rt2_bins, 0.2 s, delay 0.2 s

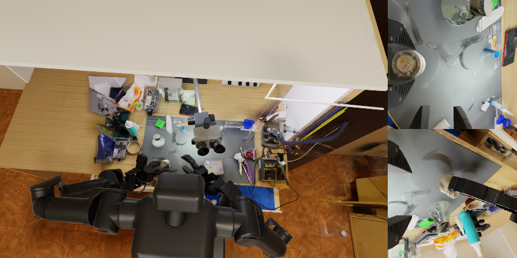R 294 15 69, 54 68 -50, 60 11 79, 70. L 268 126 52, 48 -49 -73, -43 -86 29, 48. Camera 4 -47 1326, 36 1 -93, 7 -100 1

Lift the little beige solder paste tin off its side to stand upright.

0 126 125 130 128 128 128 85 128 138 128 147 143 120 180
